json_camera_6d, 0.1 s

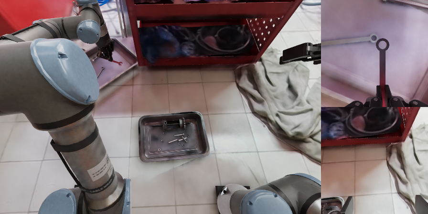R 370 -125 428, 2 -5 100, 100 1 -2, 87. L -275 -264 865, 1 45 89, 40 -82 41, 8. Camera 768, -1 -44 -90
{"right": {"position": [0.370, -0.125, 0.428], "rotation": [0.013, -0.999, -0.052, 1.000, 0.014, -0.023], "gripper": 0.087}, "left": {"position": [-0.275, -0.264, 0.865], "rotation": [-0.918, -0.351, 0.184, 0.396, -0.823, 0.407], "gripper": 0.008}}

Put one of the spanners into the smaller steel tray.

{"right": {"position": [0.370, -0.125, 0.428], "rotation": [0.013, -0.999, -0.052, 1.000, 0.014, -0.023], "gripper": 0.087}, "left": {"position": [-0.228, -0.177, 0.810], "rotation": [-0.820, -0.512, 0.256, 0.572, -0.739, 0.356], "gripper": 0.000}}
